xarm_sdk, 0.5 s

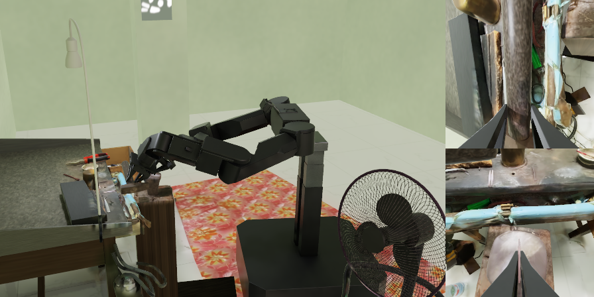R 691 116 42, 75 15 -64, 20 -98 0, 2. L 754 316 93, 56 -16 -81, -82 -22 -52, 27. Base. Camera 558 1935 798, -8 -94 -34, -100 8 0
right.set_servo_cartesian([691.5, 116.1, 41.5, 179.8, -50.0, 11.5])
right.set_gripper_position(21)
left.set_servo_cartesian([754.3, 315.6, 92.8, -147.3, -14.5, -84.4])
left.set_gripper_position(231)
base.move(0.0, 0.0, 0.0)

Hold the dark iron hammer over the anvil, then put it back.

right.set_servo_cartesian([691.4, 115.8, 41.5, 179.8, -50.0, 11.6])
right.set_gripper_position(1)
left.set_servo_cartesian([774.6, 375.1, 78.9, -145.7, -12.0, -89.9])
left.set_gripper_position(0)
